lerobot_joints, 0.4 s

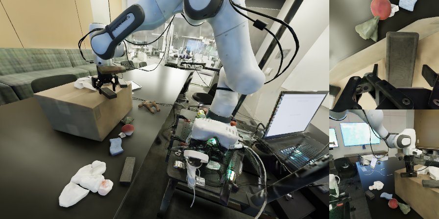R joints 8 34 -3 -95 1 131 27, 684 64 281, 1 0 -100, 38 93 1, 84. Camera 193 565 595, 17 -83 -53, -95 -29 15
{"j1.pos": 7.9, "j2.pos": 33.8, "j3.pos": -3.0, "j4.pos": -95.4, "j5.pos": 1.1, "j6.pos": 131.0, "j7.pos": 26.7, "grip.pos": 95}

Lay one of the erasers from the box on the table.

{"j1.pos": 7.9, "j2.pos": 33.8, "j3.pos": -3.0, "j4.pos": -95.4, "j5.pos": 1.1, "j6.pos": 131.0, "j7.pos": 26.7, "grip.pos": 28}
